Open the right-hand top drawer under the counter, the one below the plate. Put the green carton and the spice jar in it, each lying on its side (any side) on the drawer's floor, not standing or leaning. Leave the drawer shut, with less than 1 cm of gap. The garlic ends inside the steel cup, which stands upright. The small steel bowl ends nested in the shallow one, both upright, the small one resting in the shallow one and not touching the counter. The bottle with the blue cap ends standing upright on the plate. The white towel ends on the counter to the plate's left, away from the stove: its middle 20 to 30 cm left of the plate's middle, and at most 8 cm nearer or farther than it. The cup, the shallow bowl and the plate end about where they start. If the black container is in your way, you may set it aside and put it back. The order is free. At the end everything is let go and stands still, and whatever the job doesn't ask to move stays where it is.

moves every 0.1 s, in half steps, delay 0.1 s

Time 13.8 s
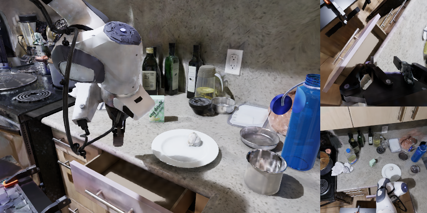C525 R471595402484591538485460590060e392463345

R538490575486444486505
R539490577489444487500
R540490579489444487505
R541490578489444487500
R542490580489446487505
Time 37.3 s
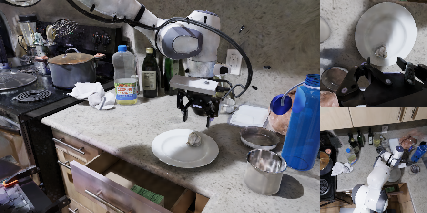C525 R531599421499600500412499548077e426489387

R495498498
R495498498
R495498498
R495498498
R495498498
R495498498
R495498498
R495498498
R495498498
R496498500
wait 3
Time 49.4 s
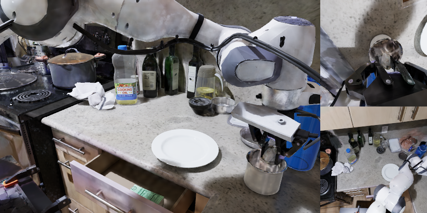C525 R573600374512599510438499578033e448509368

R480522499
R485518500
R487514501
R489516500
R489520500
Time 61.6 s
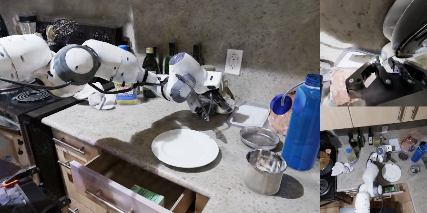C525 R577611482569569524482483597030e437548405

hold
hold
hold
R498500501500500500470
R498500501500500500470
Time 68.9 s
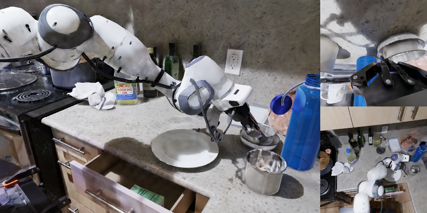C525 R588609414568573490520495598005e438526402

R509508501
R509506501
R509506501
R508506499
R506506500
R506502498
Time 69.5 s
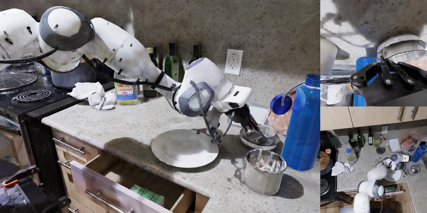C525 R589610415569572490520494598005e438528402

R503502497
R500502496
R499502496
R497502497
R497502497
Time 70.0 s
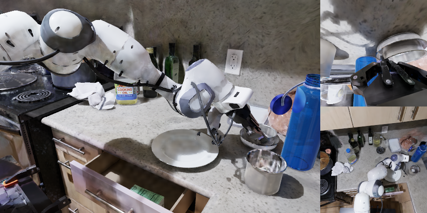C525 R590610415570571490520494598005e438529402

R495502498
R496502500
R496502500
R496502500
R496502500
R496502500
R496502500
R496502500
R496502500
R496502500
R496502500
R496502500501500502514
R497502499501500502510
R497502497501500502510
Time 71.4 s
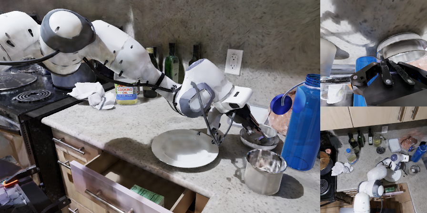C525 R589610414569572489521495598015e438529402

hold
R503494501
R503494501
R503494501
R503494501
R503494501
R503494501
R497464503
R491438504500496500500
R463420510500490504500
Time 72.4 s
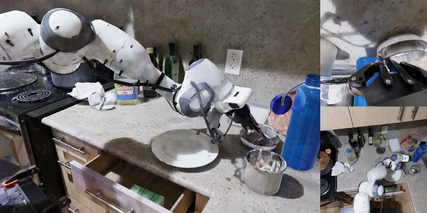C525 R589608415569571490520494598015e437526402

R435414515497482510500
R409428521497478514510
R391444523498476516510
R384456522496474517507
R404472514496480512500
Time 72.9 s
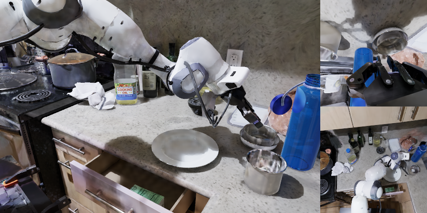C525 R580594419566575497510496599025e431510401

R406474511494478511505
R405472509494476511505
R399466512494474511500
R415468508495478510500
R411464509495478510506
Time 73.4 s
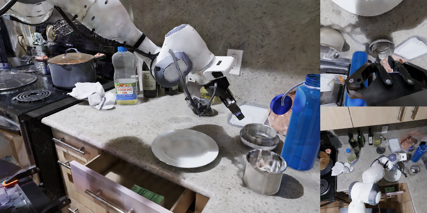C525 R566589423562578503498497600030e424497398

R409462510494478511506
R401462511494476513505
R415470508495480510500
R414468510495478510505
R413466513494478511505
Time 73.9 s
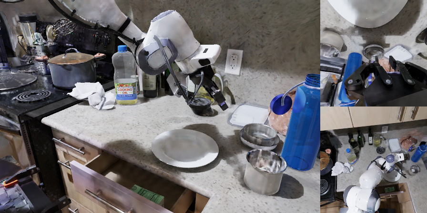C525 R552582427557581510484498599037e415484392

R407462519494476513500
R424468515495482510500
R427466518495482509507
R428466520494482507507
R427464527493482505505
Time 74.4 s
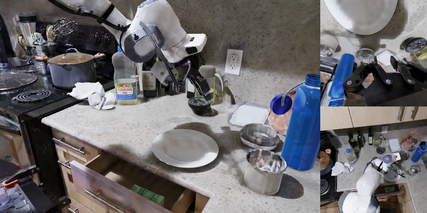C525 R538576435552584517472498596049e408476386

R440470517493486505500
R442468521495486504506
R440468523495486504506
R435464532495486504506
R447468523495490504500
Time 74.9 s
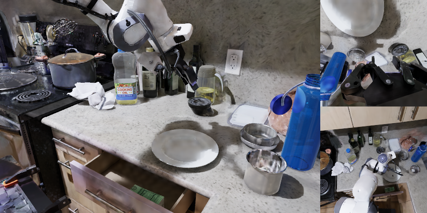C525 R527570444548585521460500592055e401471382

R446466526497490503506
R446466526497490503506
R440462532497488503506
R450470522497492503500
R449468524497490503506
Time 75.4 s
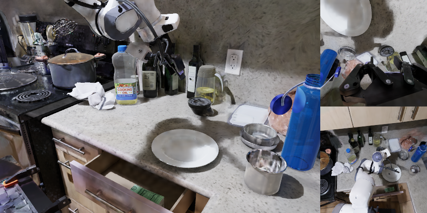C525 R515564454545586526451499587061e397468377

R447466525495490504506
R442462533494488502505
R454468525496492501500
R453468527496492501506
R451468528497490503506
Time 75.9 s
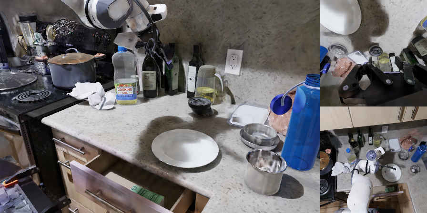C525 R505558462541586529443500582068e393466372

R445464535497488503505
R455468528496492501500
R456466530496490501506
R455464533496490501506
R450460541494488502505
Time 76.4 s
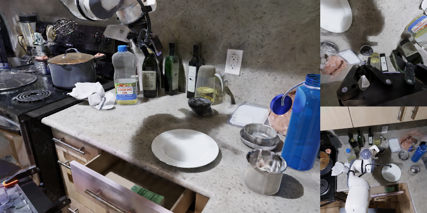C525 R494553471537587533435498576080e391465369

R463464532494490500500
R463462536494490500506
R463464538493490498506
R456462545493488498505
R469468536495490498500
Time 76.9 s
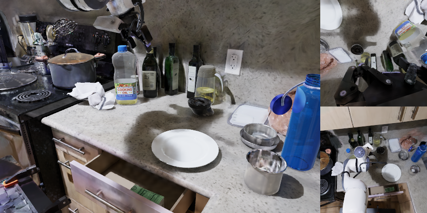C525 R482547480532588536428498569086e389464367

R468472538495490498500
R465476542495488498500
R455476550493486498500
R467480541495490498500
R466486545495490498500
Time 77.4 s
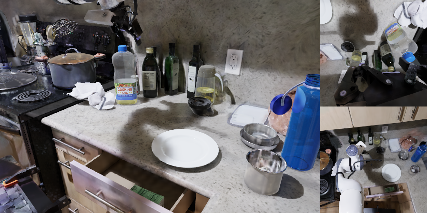C525 R471542489529588539422498562086e388464368

R463492549495490498500
R459496555495490498500
R470498550496492500500
R478502547496494500495
R485504544496494500495
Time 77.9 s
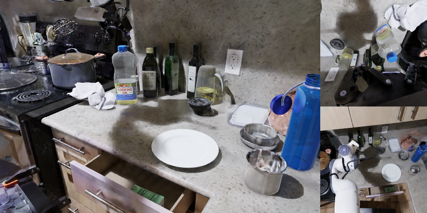C525 R460541497526588541417498556086e387464369

R489506543496496500495
R492506540496496500500
R497506536
R501506530496498500500
R504504526
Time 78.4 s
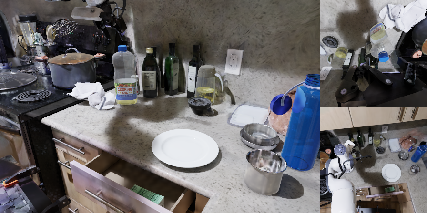C525 R455541503524588542415499552080e386464372

R506504526
R506504526496500500500
R506506526
R509506522
R512506519
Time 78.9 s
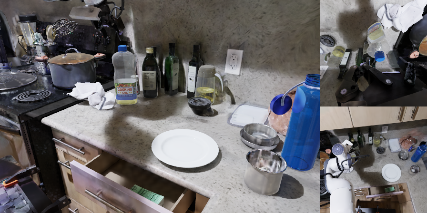C525 R452541505523588542414499550080e385465373

R514506514
R518504512
R517504511
R517504511
R517504511
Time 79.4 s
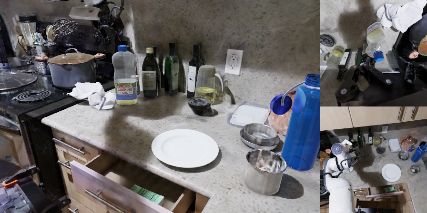C525 R452541506523588541414499550080e385465374

R517504506
R514502503
R509500501
R502498499
hold
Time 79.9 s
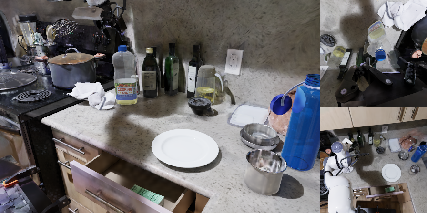C525 R455542507524588540414500552080e386466377

R497500497
R497500497
R497500497
R497500497
R497500497
R497500497
R497500497
R497500497
R497500497
R497500497
R497500497
R496500495
R498500494
R498500494
R506516510
R514530525
R517532528
R524538534501498497494
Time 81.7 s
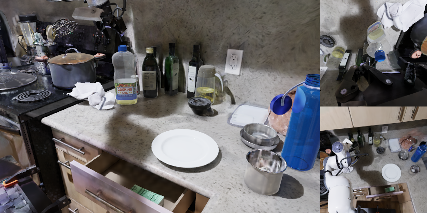C525 R454544508522589540414498551080e386466378

R531536540500498496494
R533534541502500495495
R533526541502500493500
R531522540502500493500
R527520537
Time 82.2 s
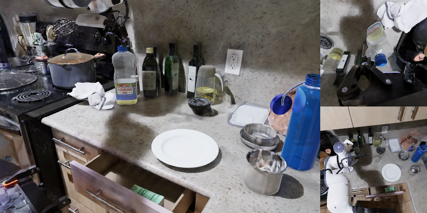C525 R455550510522589539414499551074e386468382

R527518535
R526520533
R526520533
R524518534
R523514532
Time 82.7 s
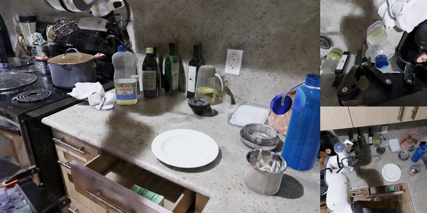C525 R456553511522589539414499551074e386469385

R520508529
R519504527
R518504525
R518504525
R515506522
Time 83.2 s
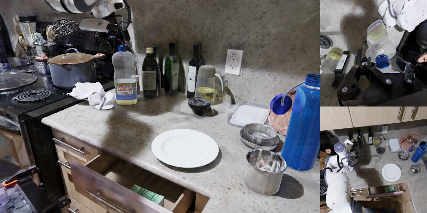C525 R458553513523589540414500551074e386470387

R511506517
R504502511
R501498504
R498496501
R497496497
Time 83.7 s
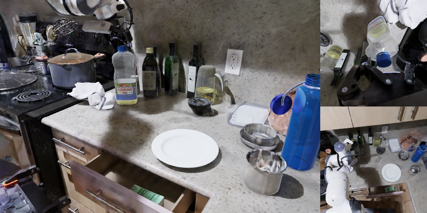C525 R459554516524588540414501551074e387471389

R496498495
R496498495
R496500495
R496500495
R496500495
R498500494
R496500495
R496500495
R496500495
R496500495
R496500495
R496500495
R498500494
R499500496
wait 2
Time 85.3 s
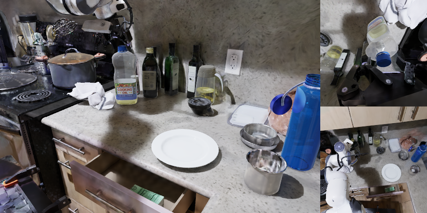C525 R459554515524588540414500551074e387471389

hold
hold
R500500500500500500460
R500500500500500500460
R500500500500500500460
R500500500500500500460
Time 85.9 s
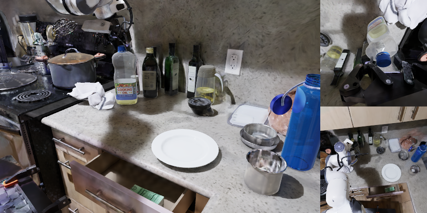C525 R459554515524588540414500551052e387471389

R500500500500500500460
R500500500500500500460
R500500500500500500460
R500500500500500500460
R500500500500500500460
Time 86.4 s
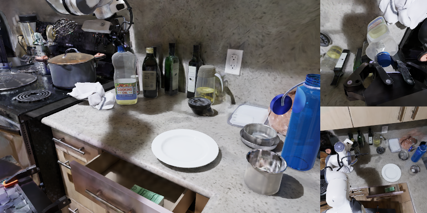C525 R459554515524588540414500551041e387471388

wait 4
R506480498
R513458495
R531444479
R549430466
R565424453
R572426442504502499490
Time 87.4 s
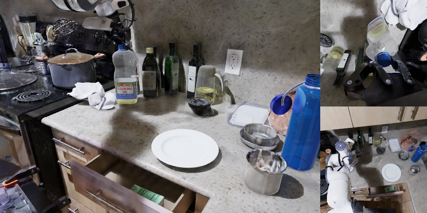C525 R463550510523589539414500551041e388469385

R556440457
R551452450504504499490
R547460445504504499490
R546466441501506497490
R550466431501508497490
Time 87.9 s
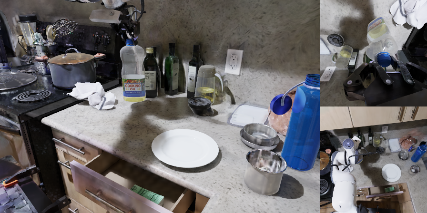C525 R473544500524589539416499554041e389467379

R554466423501508497490
R554466419502510495490
R556468413502510495490
R556470412502512493490
R555470410502514493490
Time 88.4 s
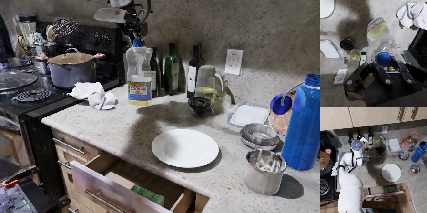C525 R481543487525589537419498559041e390465373

R542472436502510493490
R542470438502512493490
R545470435503514492490
R554470425503516492490
R545470439503514492490
